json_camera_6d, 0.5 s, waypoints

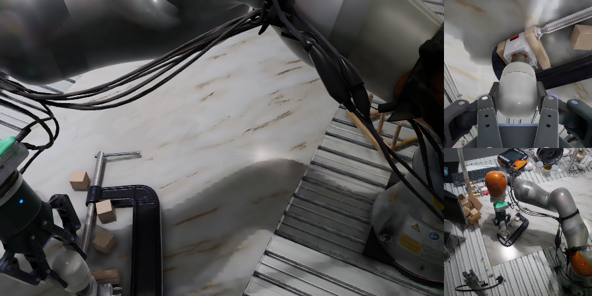R -230 180 719, 43 74 52, 40 -67 63, 46. Camera 750, -5 -66 -75
{"arm": {"position": [-0.230, 0.180, 0.719], "rotation": [-0.814, 0.060, 0.578, 0.396, -0.671, 0.627], "gripper": 0.046}}

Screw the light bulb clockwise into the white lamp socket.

{"arm": {"position": [-0.229, 0.183, 0.722], "rotation": [-0.811, 0.069, 0.581, 0.393, -0.672, 0.628], "gripper": 0.006}}
